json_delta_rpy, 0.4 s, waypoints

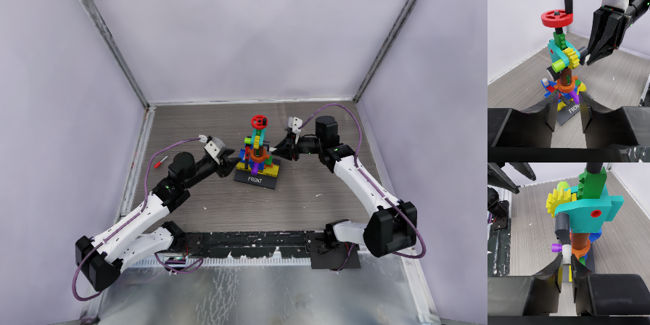R 282 -84 241, 22 94 -26, 97 -23 -1, 13. L 238 60 288, 62 -78 -8, -79 -62 -2, 36. Camera -164 11 956, 49 2 -87, -1 -100 -3

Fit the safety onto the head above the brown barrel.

{"right": {"position": {"x": 5.0, "y": -2.2, "z": 2.5}, "rotation": {"roll": -0.4, "pitch": -0.8, "yaw": -0.9}, "grip": 0.00}, "left": {"position": {"x": -8.9, "y": 15.5, "z": -45.1}, "rotation": {"roll": -3.5, "pitch": -1.3, "yaw": 4.4}}}
